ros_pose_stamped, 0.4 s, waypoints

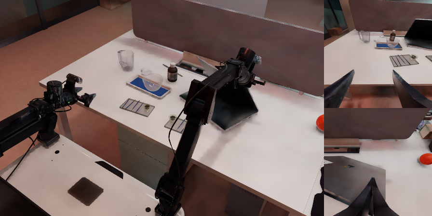R 603 -314 200, 76 -2 -65, -2 -100 0, 0. L 243 299 112, 97 -4 -25, -3 -100 3, 88. Camera -508 -617 940, 65 43 -63, 56 -83 0
right_pose: {position: {x: 0.6031, y: -0.3145, z: 0.2000}, orientation: {x: 0.909, y: -0.011, z: 0.417, w: 0.005}}
right_gripper: {position: 0.0000}
left_pose: {position: {x: 0.2431, y: 0.2990, z: 0.1116}, orientation: {x: 0.790, y: -0.004, z: 0.613, w: 0.020}}
left_gripper: {position: 0.0878}

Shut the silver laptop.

right_pose: {position: {x: 0.5381, y: -0.2869, z: 0.1575}, orientation: {x: 0.928, y: 0.014, z: 0.372, w: -0.006}}
right_gripper: {position: 0.0003}
